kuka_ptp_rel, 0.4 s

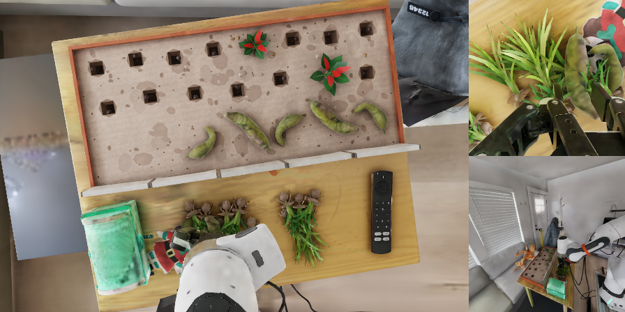R joints 1 -19 13 -145 4 127 29, 415 102 54, 0 0 -100, 31 95 0, 35. Camera 602 102 777, -6 -5 -100, 0 -100 5

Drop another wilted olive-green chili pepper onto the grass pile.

PTP_REL {A1 -0.27, A2 -0.76, A3 0.02, A4 2.62, A5 -0.16, A6 -3.88, A7 1.15}
GRIP(35.2)
